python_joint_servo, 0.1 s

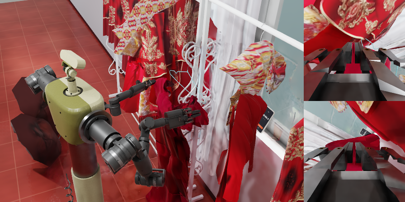R joints -72 94 53 -106 -57 63 112, 689 -225 1171, 97 -23 -6, -16 -45 -88, 6. L joints -106 -95 148 -92 70 68 -129, 715 206 1168, 99 11 -5, 10 -55 83, 6. Torso joints 248. Base. Camera -487 -1230 2298, 53 63 -56, 77 -64 0
right.servo_j([-1.251, 1.635, 0.925, -1.843, -0.994, 1.094, 1.962])
right.gripper.move(0.006)
left.servo_j([-1.844, -1.658, 2.583, -1.609, 1.217, 1.188, -2.259])
left.gripper.move(0.006)
torso.move(0.248)
base.move(0.000, 0.000, 0.000)

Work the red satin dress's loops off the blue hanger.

right.servo_j([-1.257, 1.632, 0.907, -1.875, -0.991, 1.115, 1.912])
right.gripper.move(0.000)
left.servo_j([-1.800, -1.675, 2.567, -1.650, 1.249, 1.177, -2.219])
left.gripper.move(0.000)
